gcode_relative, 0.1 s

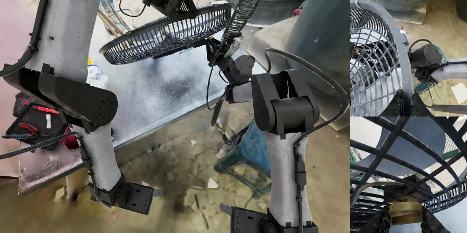R 594 10 142, 72 64 27, 69 -64 -35, 30. L 447 58 333, 32 -70 -64, -78 -58 23, 8. Camera 57 -2 557, 42 18 -89, 20 -97 -10

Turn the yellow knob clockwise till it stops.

T1 G91 G1 X0.5 Y-1.0 Z0.0 A3.7 B2.3 C3.2 S25.7
T2 G91 G1 X0.0 Y0.0 Z0.0 A0.0 B0.0 C0.0 S0.0
